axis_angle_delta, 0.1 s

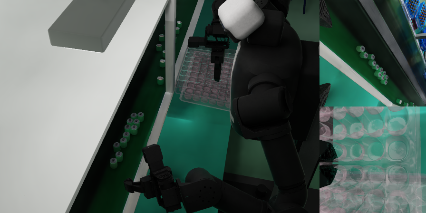R 168 -368 145, -8 0 -100, 1 -100 0, 2. L 339 288 226, 49 -64 -59, -79 -61 0, 92. Camera 93 1069 1271, 17 -72 -67, -97 -23 0

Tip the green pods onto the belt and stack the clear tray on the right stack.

right position: 0.4 -5.2 0.4; rotation: -0.70 -0.24 -0.68 1.2; gripper: 0.0
left position: 0.0 0.0 0.0
